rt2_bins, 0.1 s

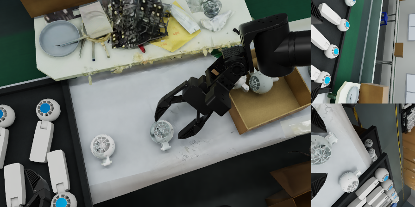R 374 -127 69, -2 81 -59, 86 31 40, 70. L 474 224 200, 94 -14 -30, -14 -99 2, 94. Camera 233 21 889, 24 -19 -95, -61 -79 0

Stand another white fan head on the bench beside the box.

0 127 126 130 128 128 128 67 128 128 128 128 128 128 0
